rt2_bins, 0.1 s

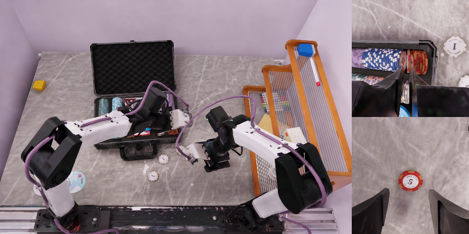R 197 -176 45, -12 34 -93, 93 36 1, 54. L 316 -28 94, 29 -68 -68, -95 -10 -30, 8. Camera -166 1 953, 52 -5 -86, -1 -100 5

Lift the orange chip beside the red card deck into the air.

0 128 128 128 128 128 128 96 124 132 133 127 117 117 232
